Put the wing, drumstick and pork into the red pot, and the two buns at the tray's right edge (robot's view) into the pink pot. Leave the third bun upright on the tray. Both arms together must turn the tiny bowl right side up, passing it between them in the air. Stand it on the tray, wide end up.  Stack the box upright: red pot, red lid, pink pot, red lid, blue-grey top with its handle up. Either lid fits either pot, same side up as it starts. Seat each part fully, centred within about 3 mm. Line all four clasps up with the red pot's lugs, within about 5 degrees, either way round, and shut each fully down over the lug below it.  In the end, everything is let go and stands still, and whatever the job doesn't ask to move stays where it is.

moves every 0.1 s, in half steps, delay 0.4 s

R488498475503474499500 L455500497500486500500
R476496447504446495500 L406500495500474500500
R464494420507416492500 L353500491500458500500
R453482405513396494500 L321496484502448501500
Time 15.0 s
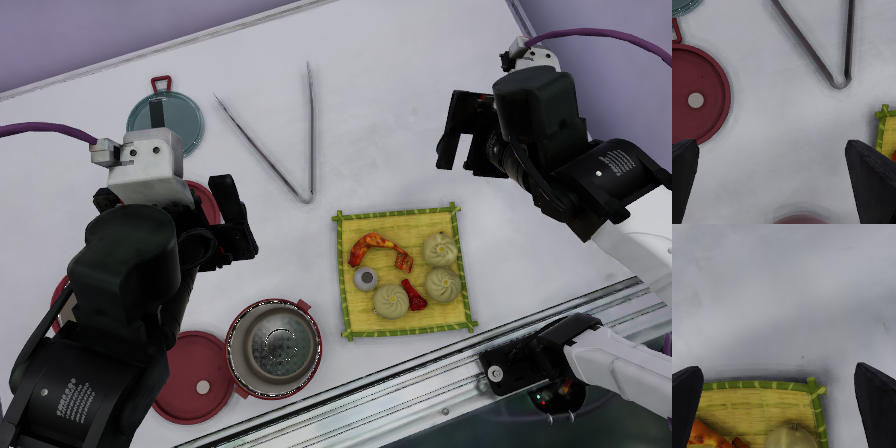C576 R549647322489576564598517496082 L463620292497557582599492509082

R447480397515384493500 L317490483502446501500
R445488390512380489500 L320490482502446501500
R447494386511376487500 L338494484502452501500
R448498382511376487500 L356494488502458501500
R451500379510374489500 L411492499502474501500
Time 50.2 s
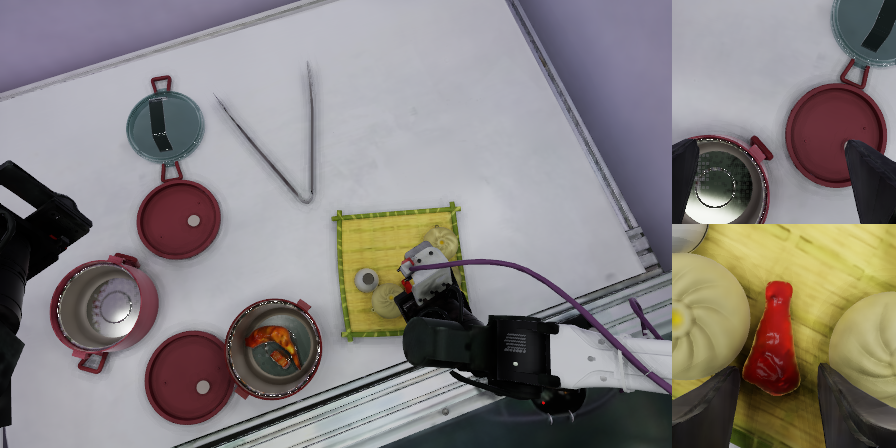C576 R534684266468580550585501553042 L410621288456557569581493558082

R501500498498500499494
R501500498498500499494
R501500498498500499491
R501500498500500500494
R502500501
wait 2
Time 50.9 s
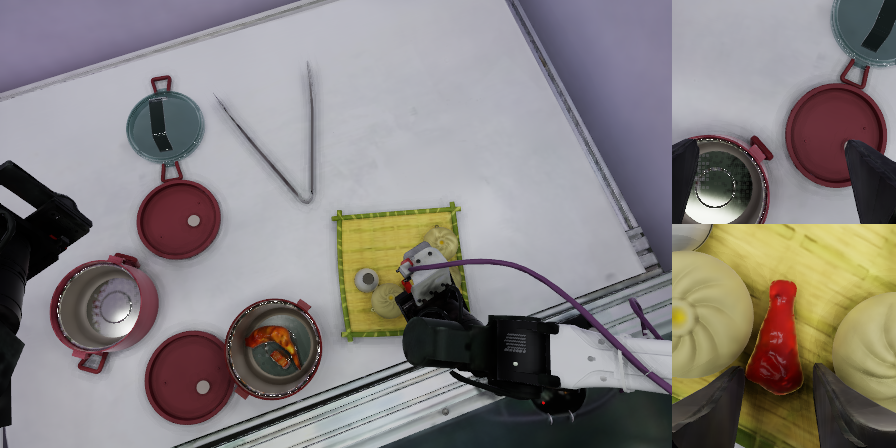C576 R534684266467581549584502554036 L410621288456557569581493558082

hold
R502500501500500500495
R502500501500500500495
R502498501500500500479
R503500499500500500480
R503500499500500500482
R502500501500500500484
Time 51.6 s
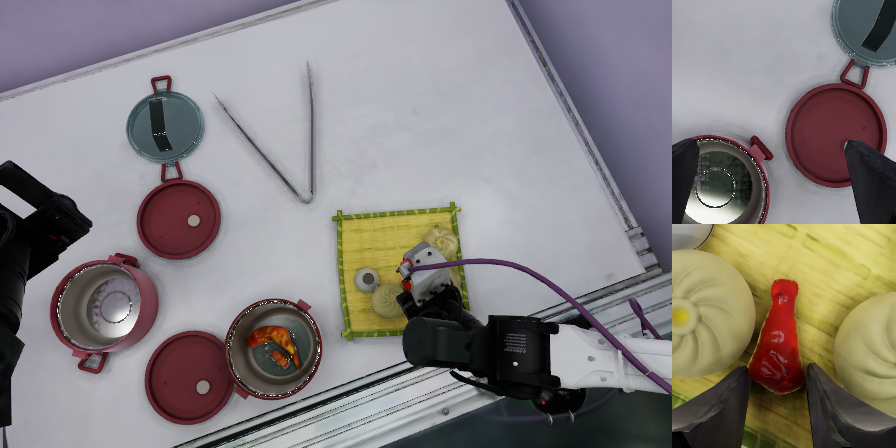C576 R534684266467581549584502554031 L410621288456557569581493558082

R502500501500502500484
R502500501500502500484
hold
hold
hold
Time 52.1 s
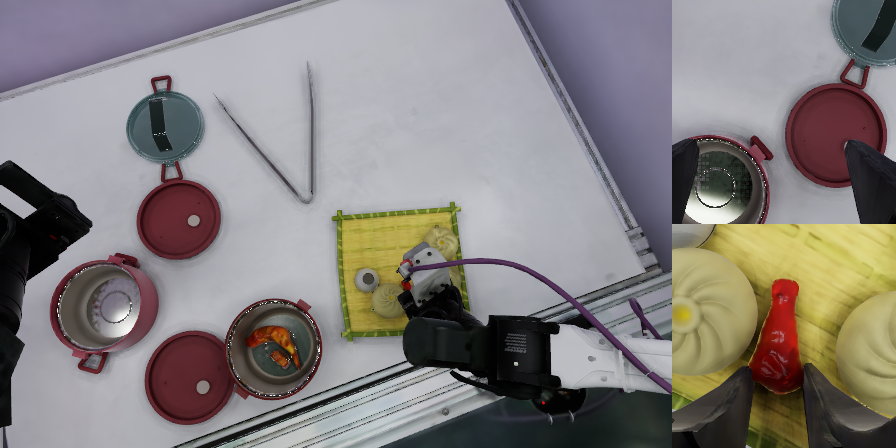C576 R534684266467581548584502554026 L410621288456557569581493558082

hold
R509496503
R516492503
R518478504
R513464505
R500438506
R485412505
R446378498500498500490
R419362491496498499490
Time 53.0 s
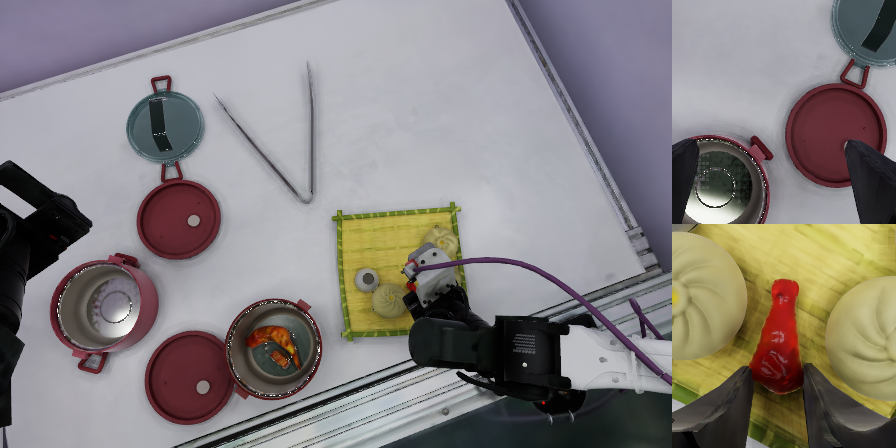C576 R536683265467582547584502554026 L410621288456557569581493558082

R398360482494496494490
R388366474491496490490
R382382467488494487490
R375392465486496485490
R361430460484494484490
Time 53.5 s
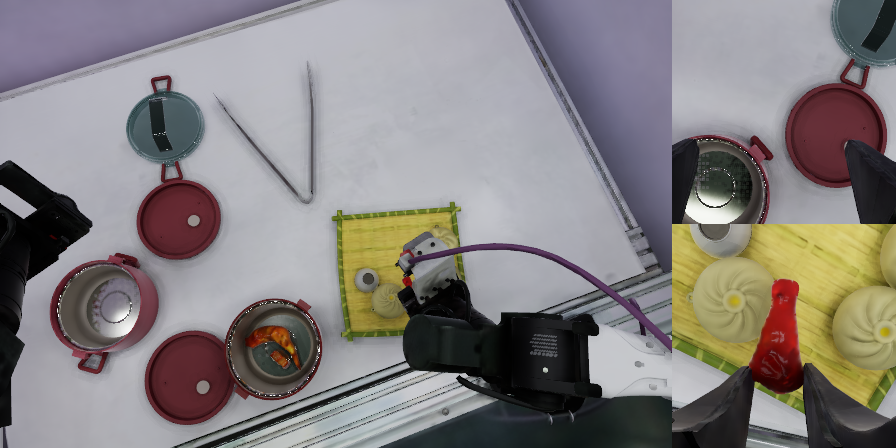C576 R529665264468583546584503554026 L410621288456557569581493558082

R353462455483494481490
R351510452483492481490
R351540452483492481490
R375556458486492487490
R396554464486494491490
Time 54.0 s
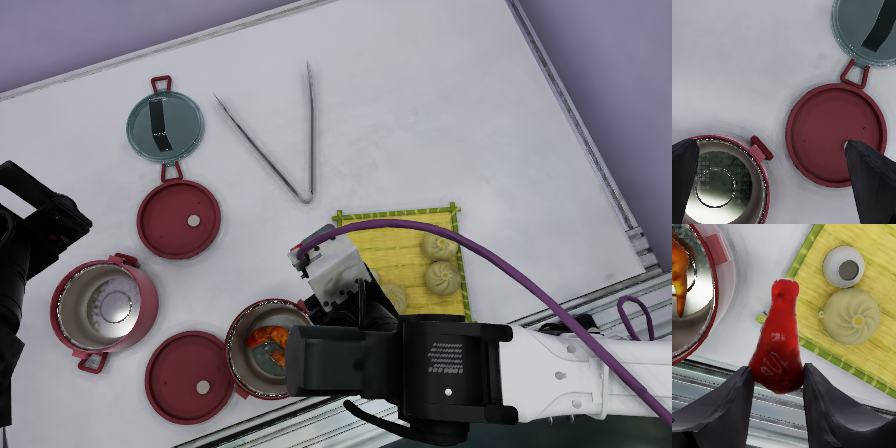C576 R502644258472588537582502557026 L410621288456557569581493558082

R436530476492496497490
R465504486
R484490490
R486484493502500507490
R483484494502500507490
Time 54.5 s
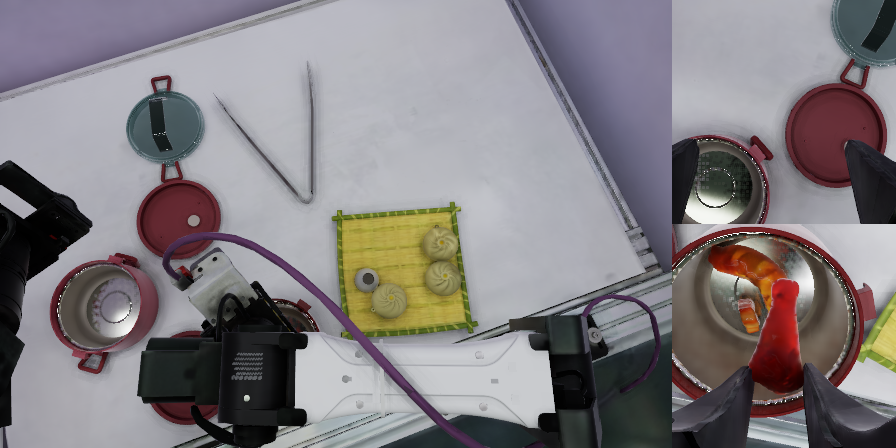C576 R477654251482595526580498560026 L410621288456557569581493558082

R483484494501500509490
R482488496502498507490
R490498499
R491500501
R494502504
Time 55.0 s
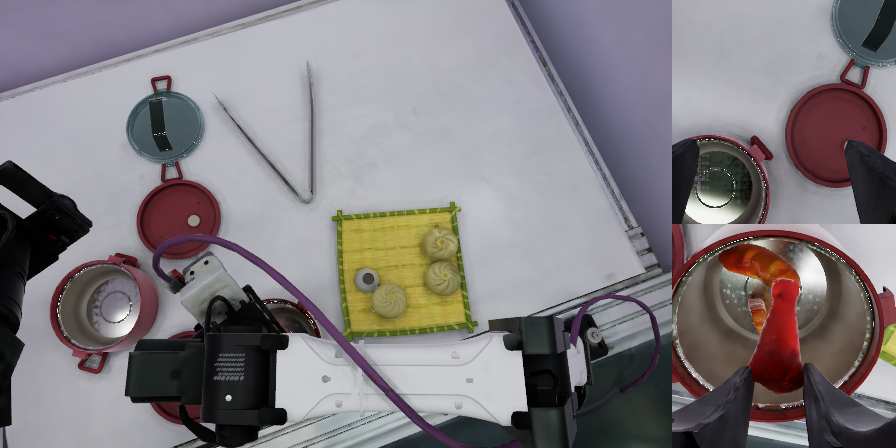C576 R475654250483595525580499561026 L410621288456557569581493558082

R496504505
R497504503
R497504503
R497504503
R499502504
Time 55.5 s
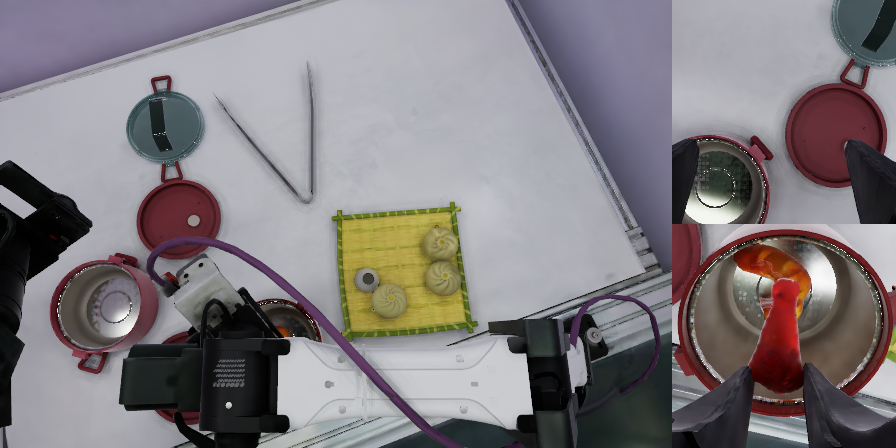C576 R474653249480595525579500561026 L410621288456557569581493558082

hold
hold
hold
hold
R501522503
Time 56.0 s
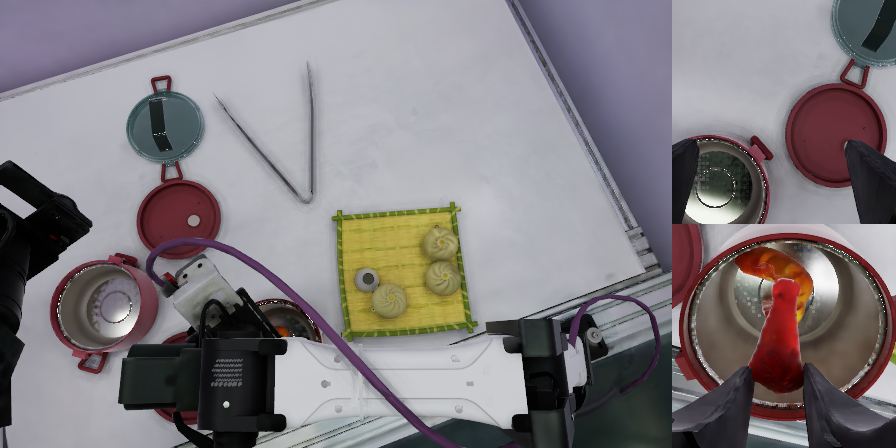C576 R473654249481595525579500561026 L410621288456557569581493558082

R499544502
R502564501
R502570501
R497564501
R493560502500500506490
R493556502500500506490
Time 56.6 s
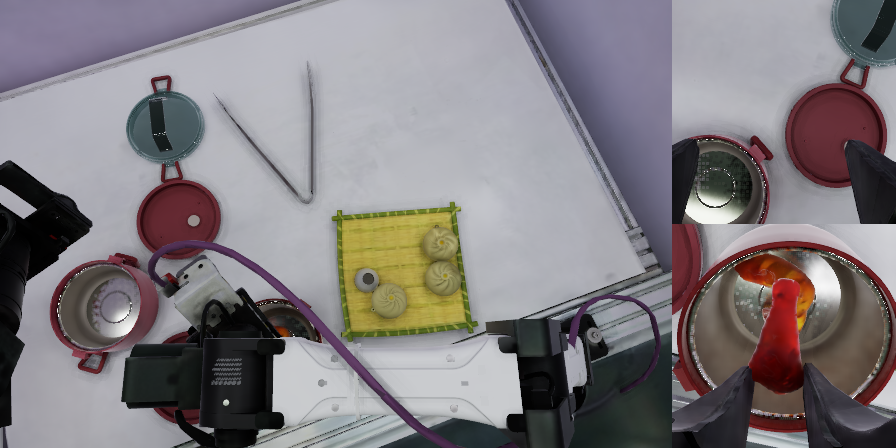C576 R473658250481595525579500561026 L410621288456557569581493558082

R493552502500500506490
R495546502
R497544501
R499532502
R501520503
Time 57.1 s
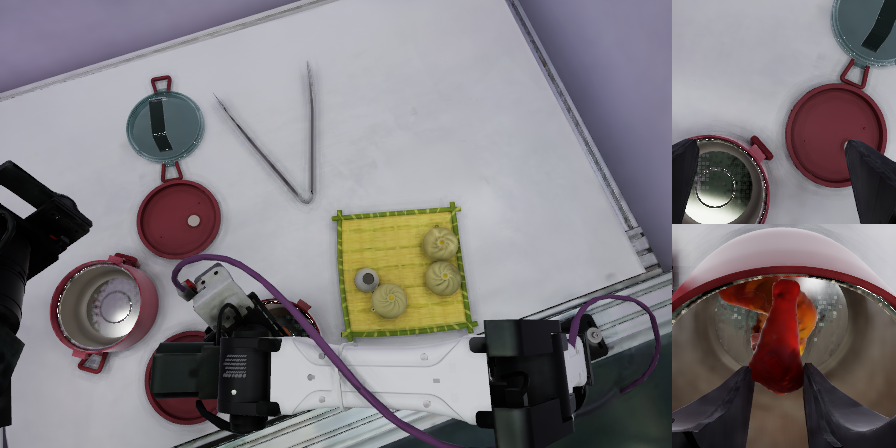C576 R474671249482595525579498561026 L410621288456557569581493558082

R503512503
R506512502
R510512501
R510512501
R508508503499500496514
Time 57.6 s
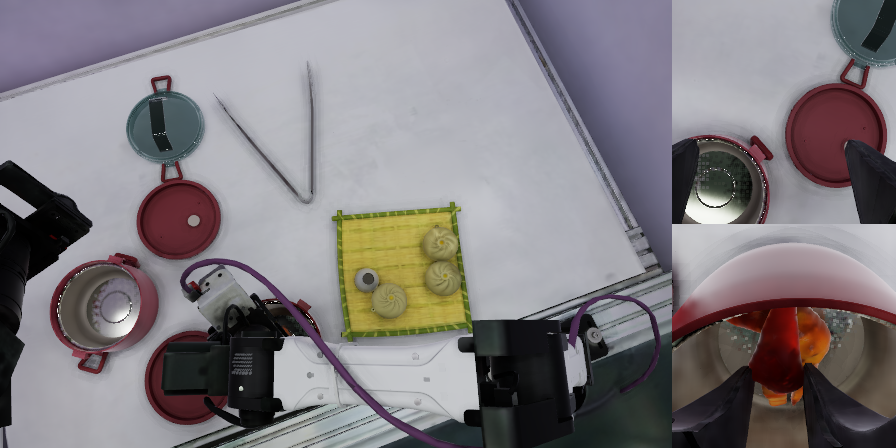C576 R472676249479594525579501561026 L410621288456557569581493558082

R508506501499500496514
R509506499499500497513
R507506498
R504502499
R498496499
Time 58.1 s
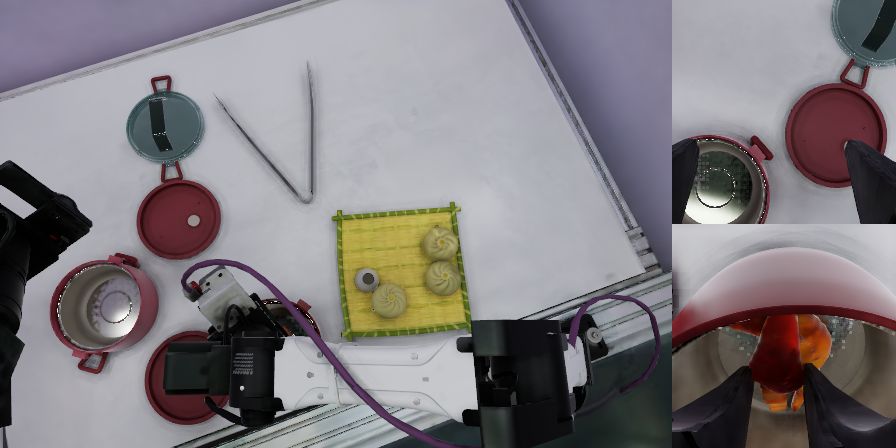C576 R472677250479594526579501561032 L410621288456557569581493558082

R496494499
R496494499
R496494499
R496494499
R496494499
R496494499
R496494499
R496494499
R496494499
R496494499
R496494499
R496494501
R496494501
R497496501
hold
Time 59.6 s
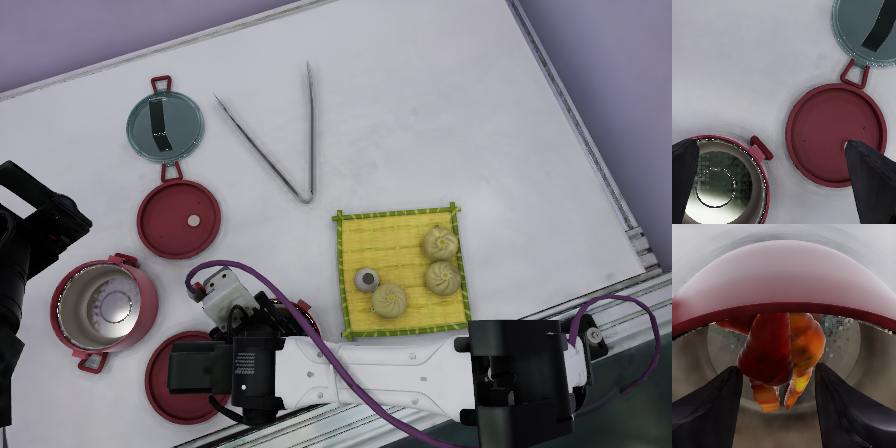C576 R474678249481595526579500561039 L410621288456557569581493558082

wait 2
R500464500
R500430500
R500392500
R506372500
R532362511500496494500
R553360523499494491500
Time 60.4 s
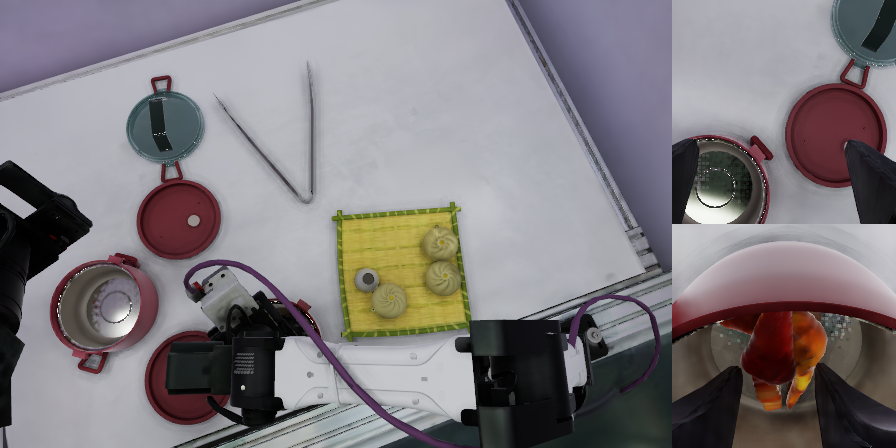C576 R473678249480595526579500561039 L410621288456557569581493558082

R589376548496488486508
R614386567496482488508
R641430587495476490514
R652470591494470494508
R651534576494466494512
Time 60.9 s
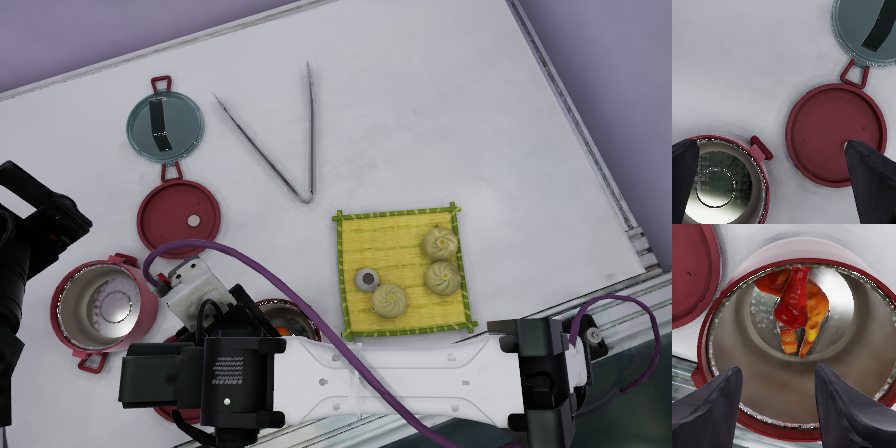C576 R470653250475594525578504563040 L410621288456557569581493558082

R623570566496464501507
R587610549495464507509
R560630540499468510500
R528622529499472515500
R510608525503478516500
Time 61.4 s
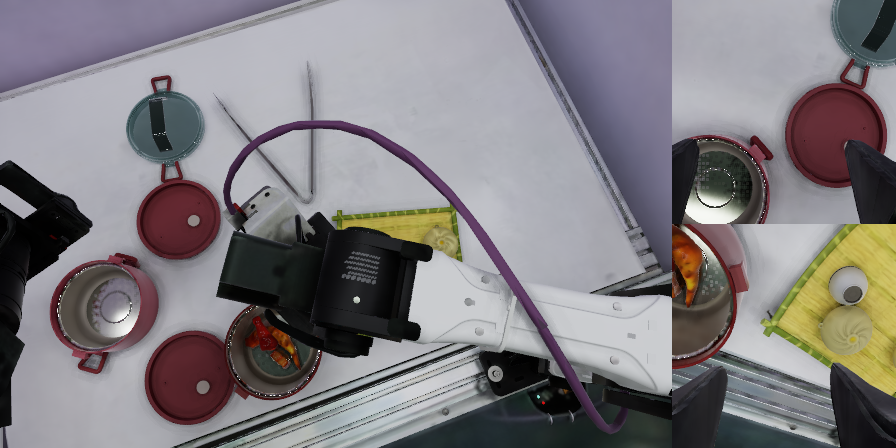C576 R496642266479596520573502568056 L410621288456557569581493558082

R488562517504484518500
R479528512504490518500
R477502507503494516500
R483498505502496511500
R495500502500498506500
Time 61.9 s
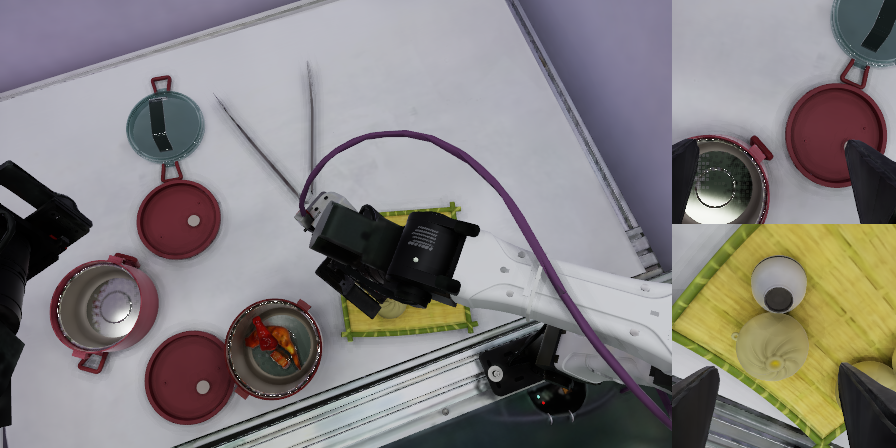C576 R515667273480597512562503578065 L410621288456557569581493558082

hold
R503504499
R503504497
R501504496
hold
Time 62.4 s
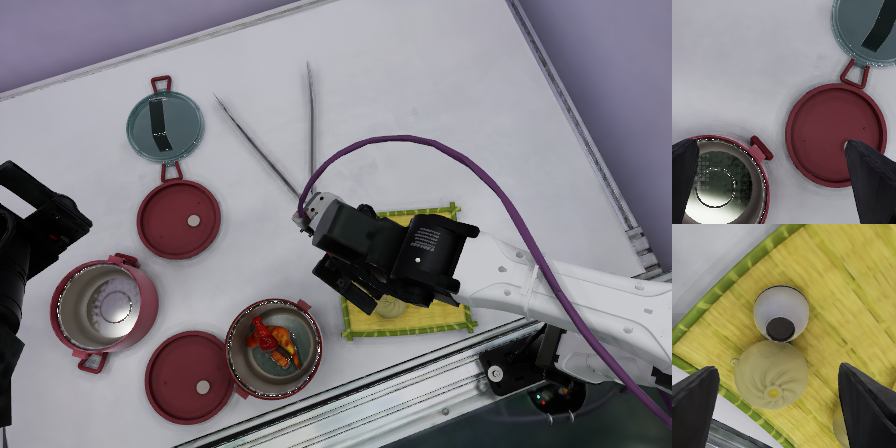C576 R512668275473595514559505581065 L410621288456557569581493558082

hold
hold
hold
R501524496511500512500
R500548494519500526500
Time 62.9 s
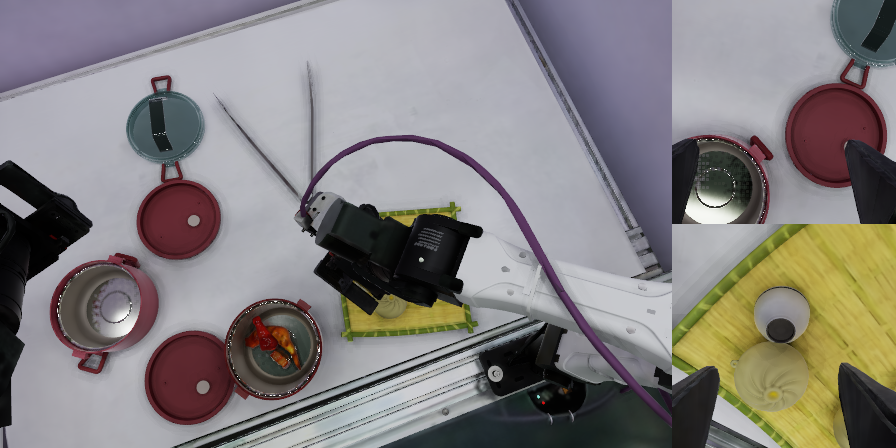C576 R512668275472595513559506581065 L410621288456557569581493558082

R499562496517500523500
R481552506516502520500
R460538518513502517500
R464542517511502512500
R478548509507502505500
R487546506
R487530506
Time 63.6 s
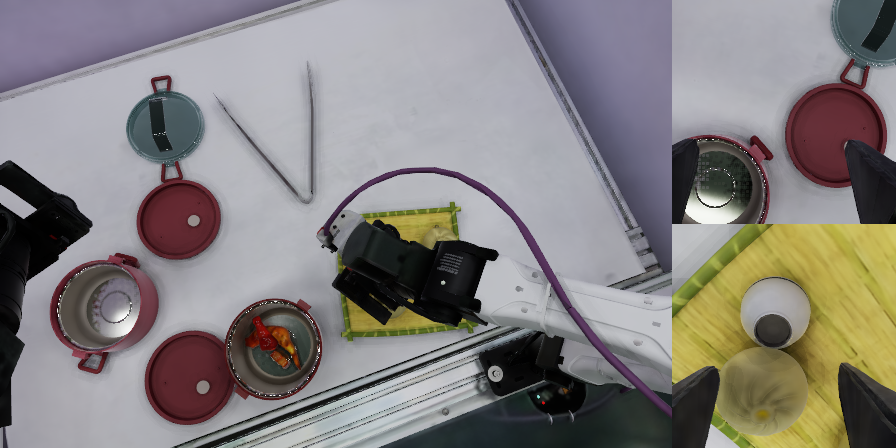C576 R515678273465592517557507582065 L410621288456557569581493558082

R489518507
R490512505
R495512502
R499514502
R500514500
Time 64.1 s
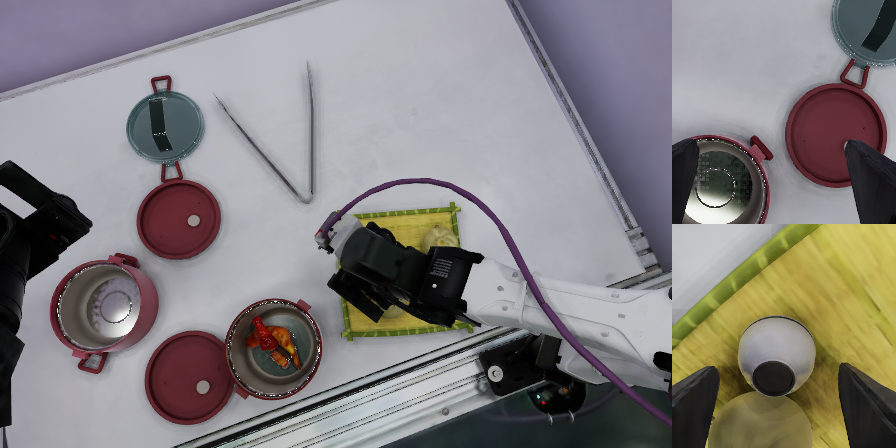C576 R513684274461590519557507582065 L410621288456557569581493558082

R502512501
R502508501
hold
hold
hold
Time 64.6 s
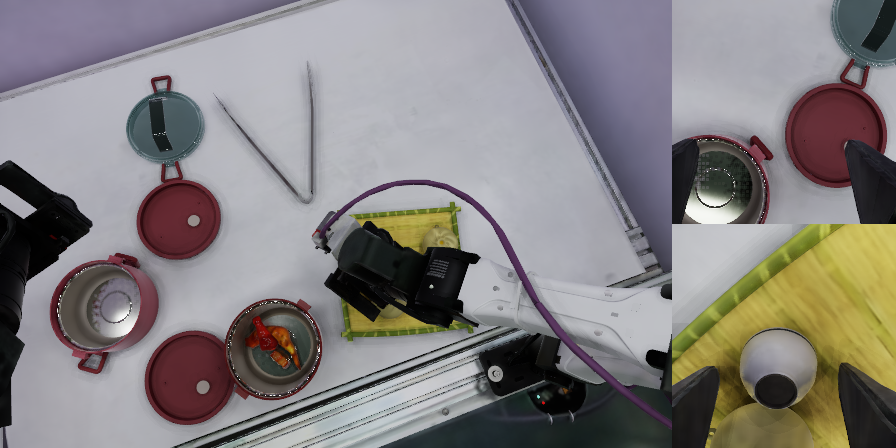C576 R512684274461590520557507582065 L410621288456557569581493558082

hold
hold
hold
R503502499498500499489
R503502499498500499489
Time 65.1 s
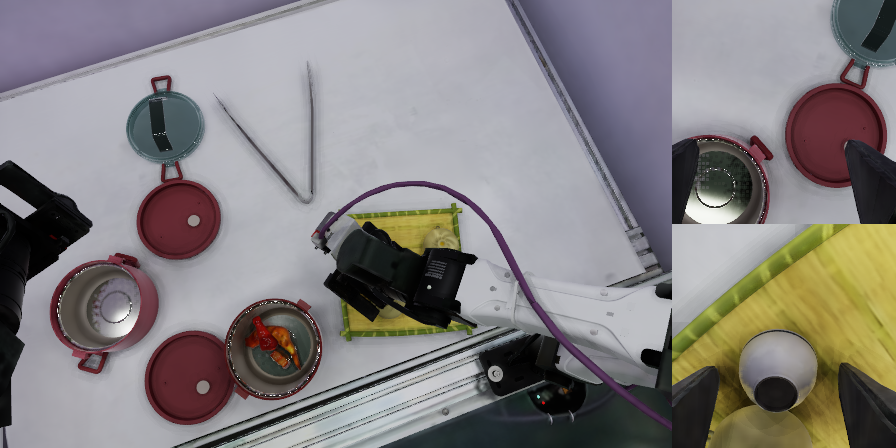C576 R512685275461590521558506582065 L410621288456557569581493558082

R503502499498500499485
R503502499498500499493
R501500496498500499495
R500500494
R500500494
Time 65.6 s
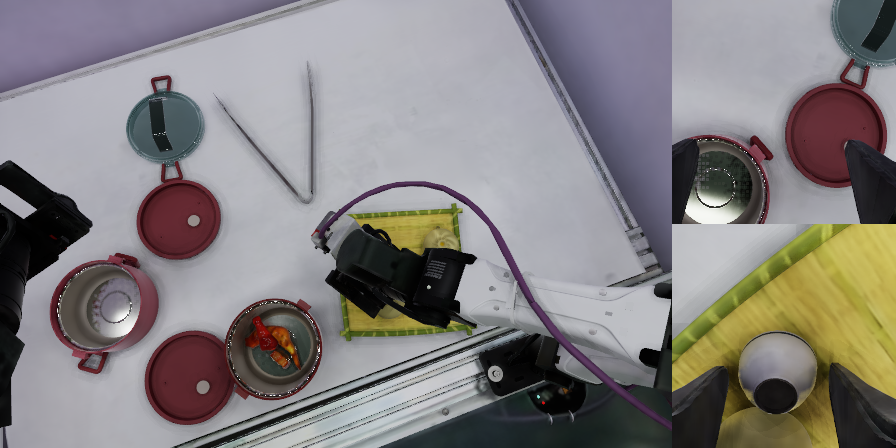C576 R512685275461590522558506581054 L410621288456557569581493558082

R499500496
R501500496498500499492
R501500496498500499492
R501500496498500499483
R499500496498498499488
R501500496498498499489
R501500496498500499490
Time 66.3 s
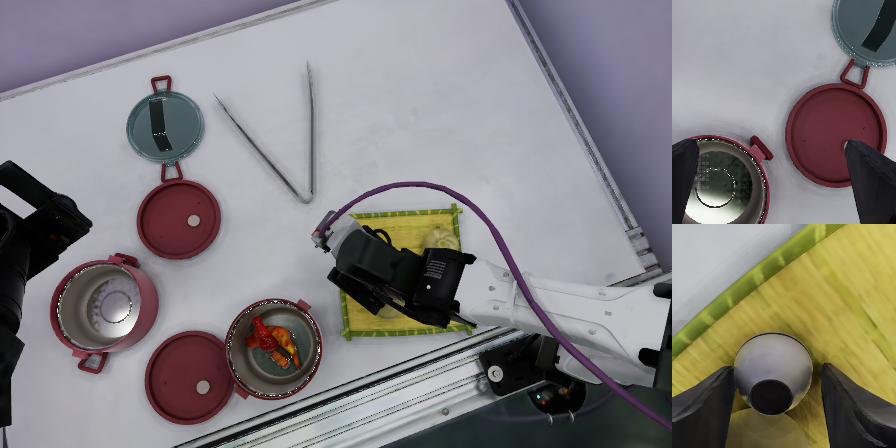C576 R512685275462590523559505581044 L410621288456557569581492558082

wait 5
R492488504 L538504511489502477500
R485476512 L579510523478506454500
R484448516 L621516536467508429495
R481422523 L651532536457512411495
R476396538510512527490 L666546522448512401494
R476380551513522547490 L674548512443510395500
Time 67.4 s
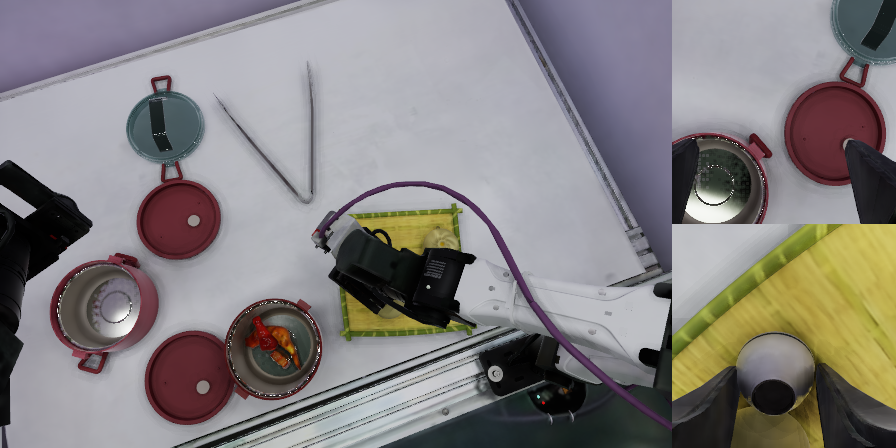C576 R512685275462590521558505581041 L411620289458560568581491558082

R474364567517538574490 L678542505441510395495
R472356579520548589490 L683532503442512393500
R464360585520552600490 L683522504443512391495
R456354590523554605490 L682516506443512391500
R450344595522556612490 L681508508441512390495
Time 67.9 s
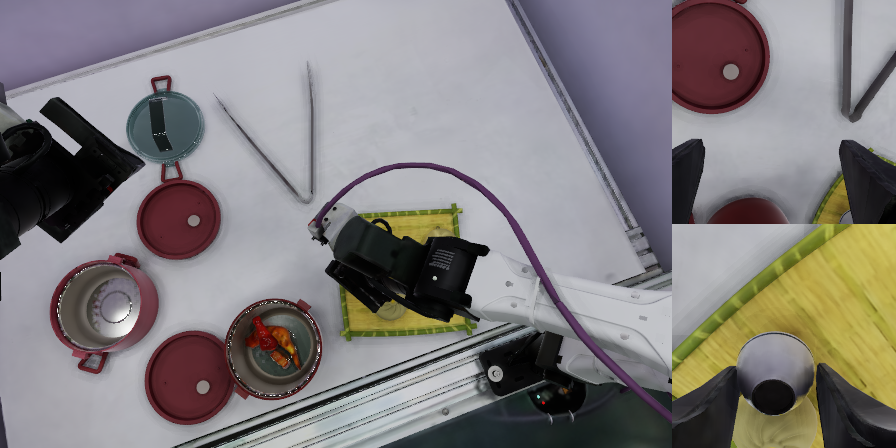C576 R511674275458589519561512579041 L434624302497583556574465557075

R449328597526558615490 L681502510443512389500
R452316600526560619490 L670492511446512394495
R460304603529564622490 L655484510450510400500
R471304602529564618490 L607470510468508427500
R483306598529562612490 L561462507484504450500
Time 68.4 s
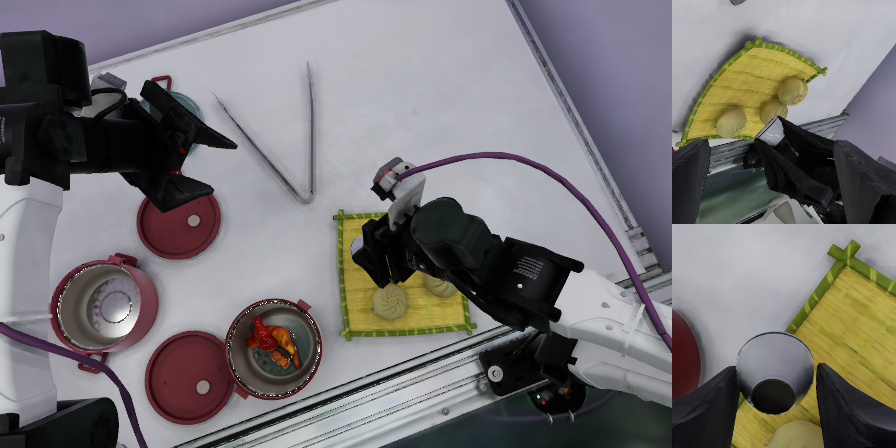C576 R508657286430560539569541559041 L465633310550582530551445566068

R495340576525548587490 L525460500492502470500
R505372553523534563490 L511462500496500480500
R512398532519524543490 L505470498497502484500
R515418522517518531490 L503478497498502487500
R515434518515514524490 L501482496498502489500
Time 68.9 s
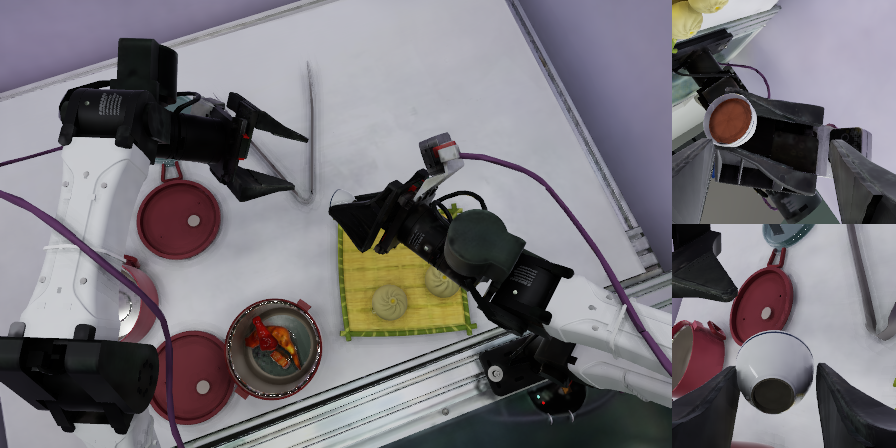C576 R501638299426518565555571543041 L488636312580559510531445577064

R513440517514512522490 L499496496494500492500
R512446513512510519490 L499502496495500496500
R511454510511508517490 L499506497
R509464505509506512490 L499508496
R506474502507502509490 L499510496
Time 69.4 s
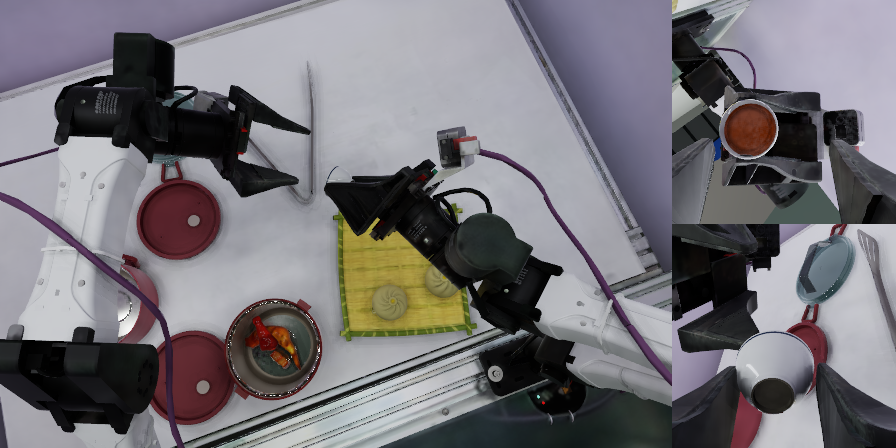C576 R501630303430504571547578542041 L489632312584553510527442577064

R502484501 L499510496
L499508497
R498506499 L499506497
R498508499 L501504498
R498510499
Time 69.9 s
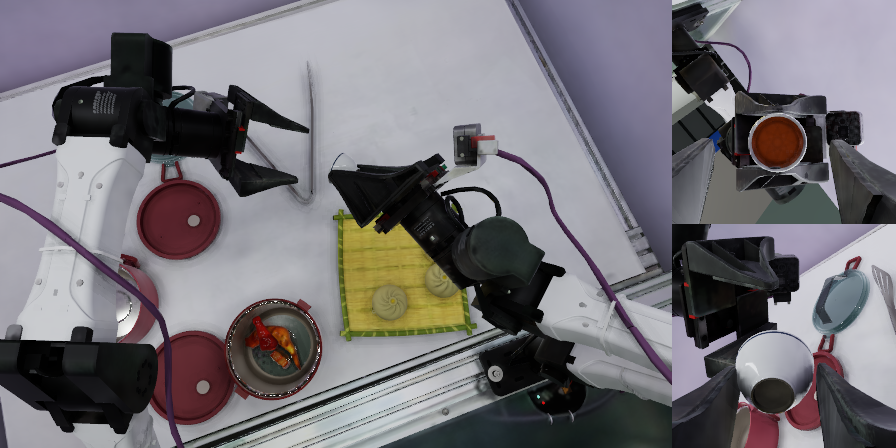C576 R502623305433495574543579543041 L489631312585551510526442577064

R498508499
R498508499
R498508499
R497508497
R499506497
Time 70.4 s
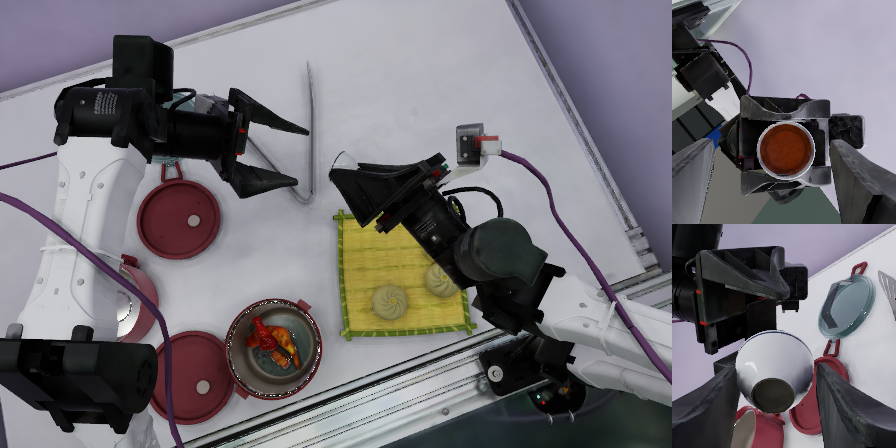C576 R502622305434494574542580544041 L489632311585552509526443578064

R498506499
R500506500
R498504499
R498506499 L522488493
R500504500 L546476484
L558468480
L563452477508500501500
L558436478515498501500
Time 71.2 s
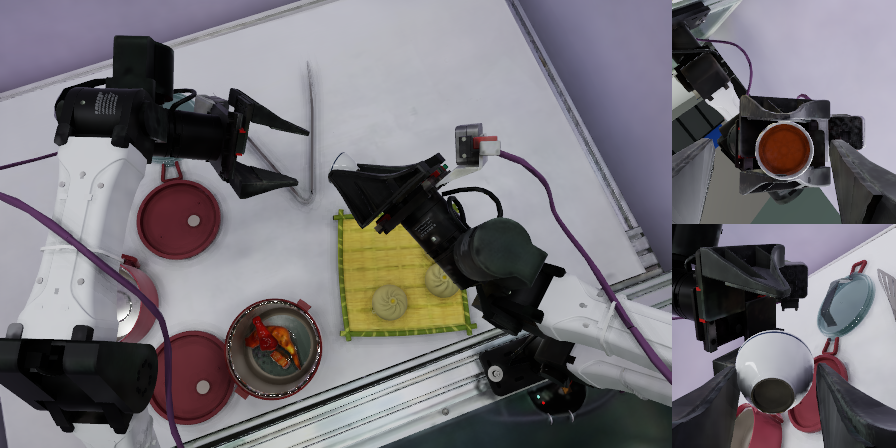C576 R502622305433494574542579544041 L489632311585552509526444578064

L547434480515496499500
L529444491515494501500
L515456501513494500500
L506466506513496500500
L502470505511496500500
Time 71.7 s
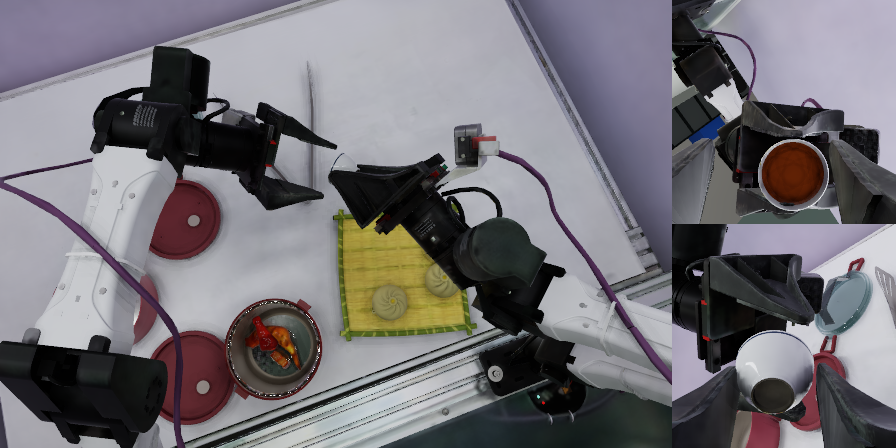C576 R502623305433495574543579544041 L498633307585553504528448581064

L503470503511498500500
L502470501511498500500
L502470501511498500500
L503472499509498499500
L503480499
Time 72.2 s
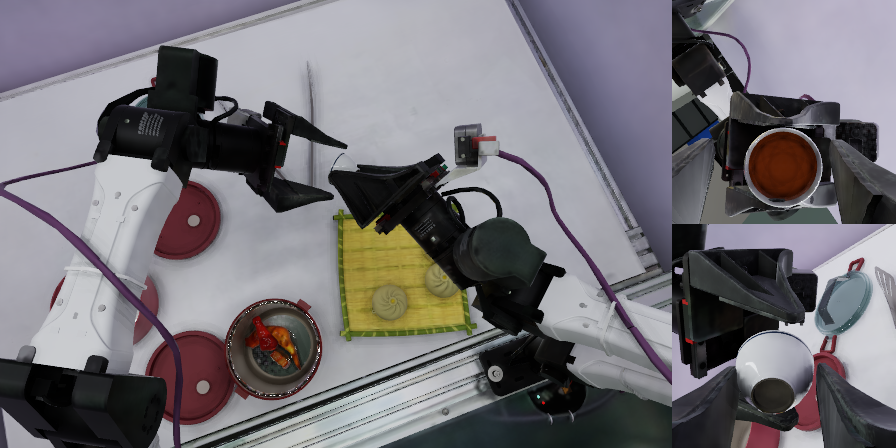C576 R502623305433495574543579544041 L501631306585553506527447580064

L503496499
L502508501
L502512501
L500512500
L500510500
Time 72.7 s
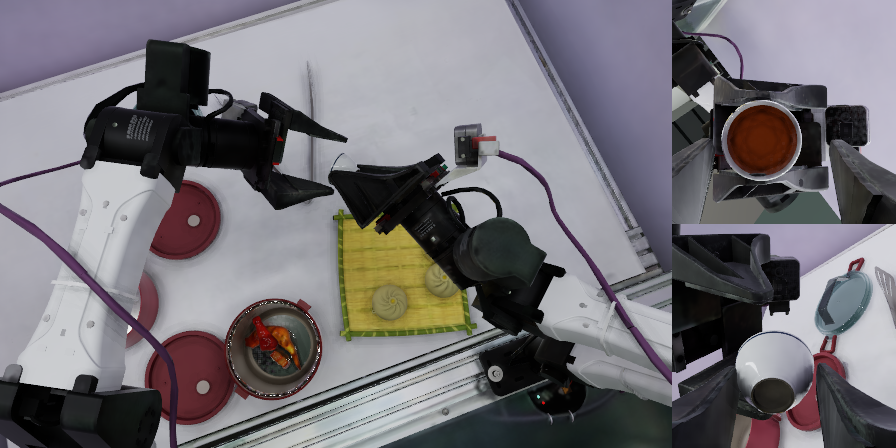C576 R502623305433495574543579544041 L501626306585552511526442578064

L499510502
L499506502
L499506502
L499506502
L499506502
L502512501
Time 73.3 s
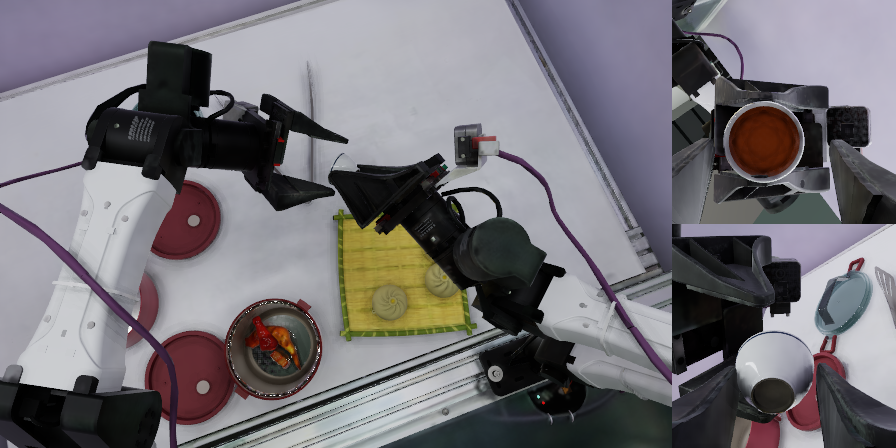C576 R502623305433495574543579544041 L501626306585552510526443578064

L504518499
L504516499
L504510501
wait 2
L501500503500500500465
L502500501500500500465
L502498501500500500474
L502498501500500500488
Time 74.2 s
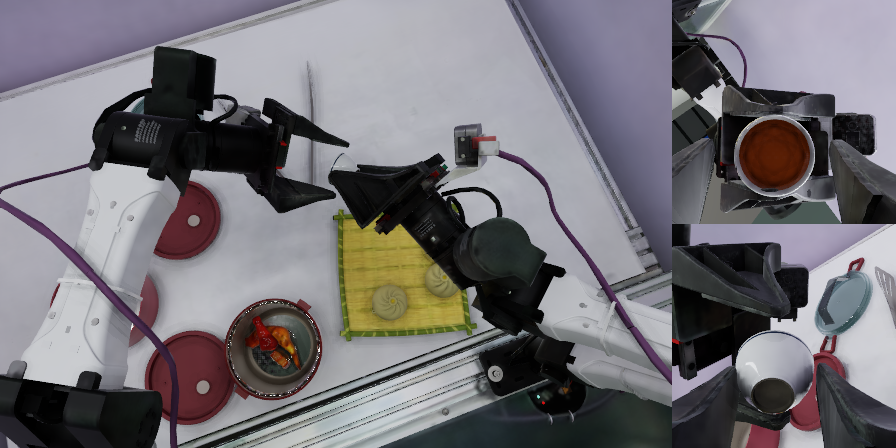C576 R502623305433495574543579544041 L501628306585552510526444578064

L502498501500500500489
L502500501500500500489
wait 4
R500500500500500500519
R500500500500500500519
R500500500500500500516
hold
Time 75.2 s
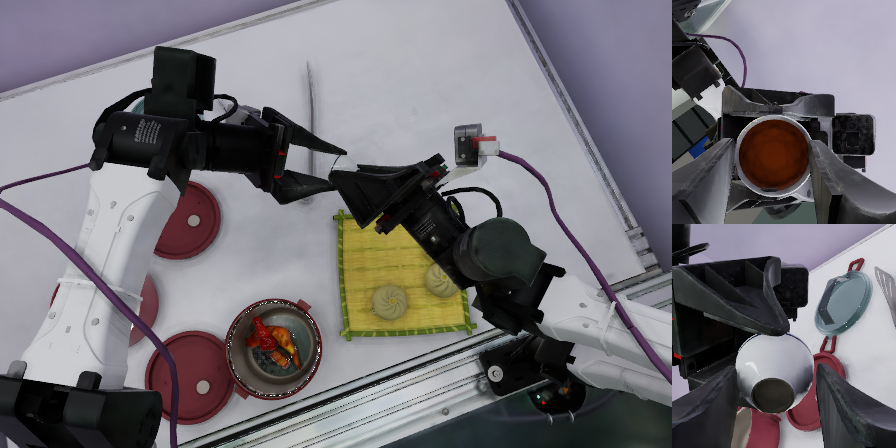C576 R502623305433495574543579544041 L501628306585552510526444578042

L495498502
L494498504
L497498503
R526492486 L497498501
R554486472
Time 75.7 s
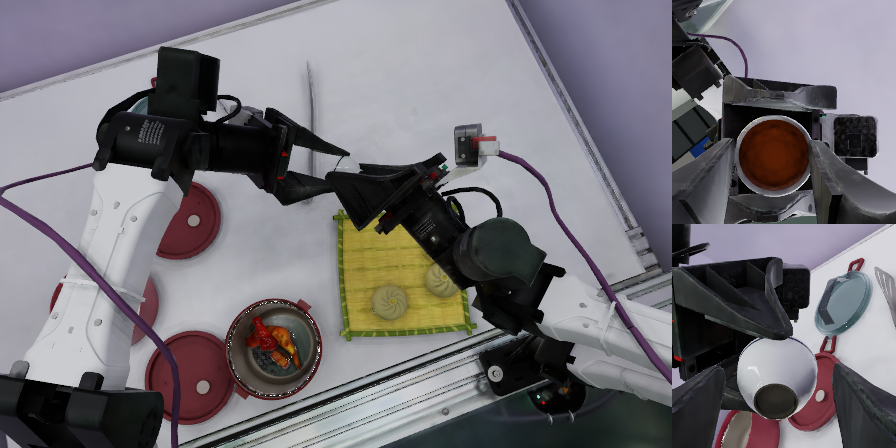C576 R502623305433495574543579544058 L502629306584553509526444578042

R561482445502498494500
R554480425506494489500
R504500391515486469506
R463530362523480451506
R452548341533478437510 L512512489523512512490
R465542339544482435506 L524528479546524525490
R500518348555486441509 L536544470572536538490
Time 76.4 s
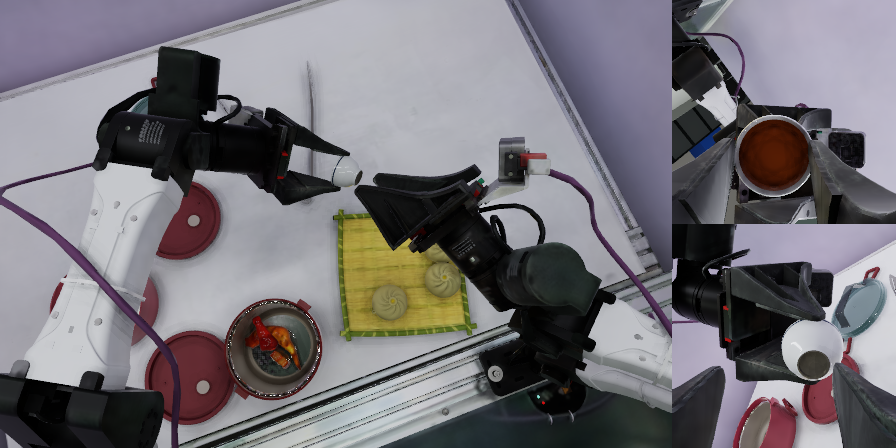C576 R510614296432488572538579549059 L502629306584553509526444579042

R522496353563488446505 L544554460588546546490
R551486361570488452508 L544554454597550551490
R570482368573490454505 L536540457607550552490
R580486399569494460507 L530530468613548552490
R581484426565498465500 L528530476616548551490
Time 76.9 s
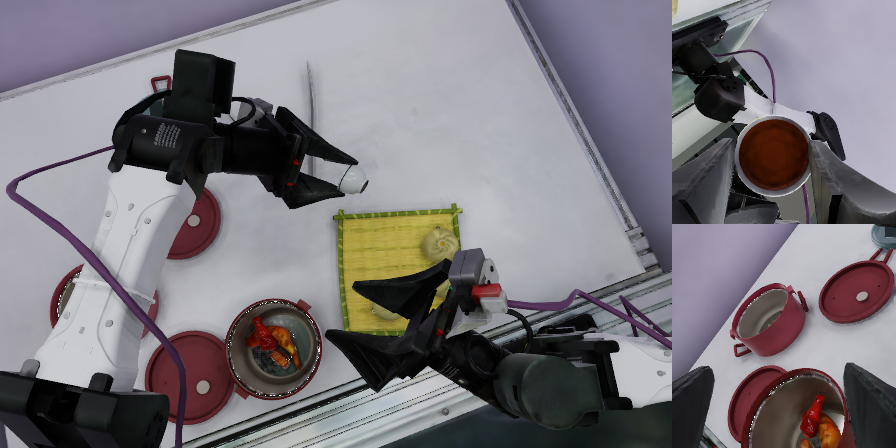C576 R501620257413498549540553575072 L506634304580559510539435566042

R555492477548508477500 L529532485616548551490
R533496507533514484500 L529536489616548551490
R514498522520514490500 L527536495616548551490
R507496517513510494500 L529532497618546552490
R504496512508506494500 L528522504618546550490
